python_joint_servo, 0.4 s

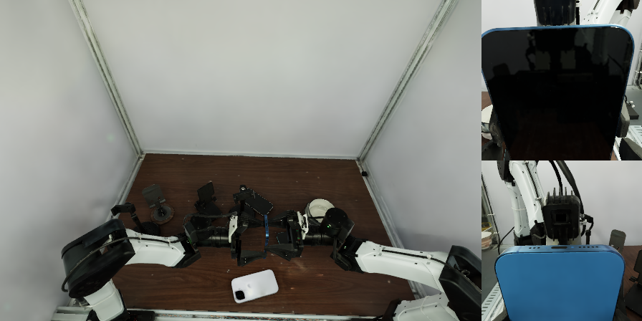R joints 46 84 36 46 -45 1, 187 -32 246, -2 100 -3, 100 2 -3, 71. L joints -53 98 40 61 38 -1, 187 -19 223, -2 -100 3, -100 2 0, 88. Camera -124 49 876, 69 0 -72, 3 -100 2
right.servo_j([0.804, 1.463, 0.634, 0.797, -0.788, 0.013])
right.gripper.move(0.071)
left.servo_j([-0.923, 1.717, 0.705, 1.059, 0.664, -0.026])
left.gripper.move(0.088)

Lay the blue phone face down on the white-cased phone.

right.servo_j([0.824, 1.414, 0.687, 0.555, -0.767, -0.108])
right.gripper.move(0.057)
left.servo_j([-0.869, 1.634, 0.601, 1.060, 0.718, -0.029])
left.gripper.move(0.089)
